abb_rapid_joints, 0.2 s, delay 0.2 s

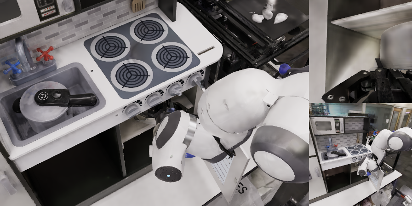R joints 14 37 -7 -118 -114 128 155, 675 -66 336, 67 -65 -36, 69 72 -1, 5. Camera 163 470 1344, 43 -40 -81, -68 -73 0
MoveAbsJ [14.3,36.5,-7.1,-117.7,-114.3,127.8,155.0], vmax, fine, tool0;
g_MoveTo 5.4;

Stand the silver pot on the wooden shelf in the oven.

MoveAbsJ [9.9,40.9,-4.7,-111.4,-118.1,130.6,154.2], vmax, fine, tool0;
g_MoveTo 0.0;
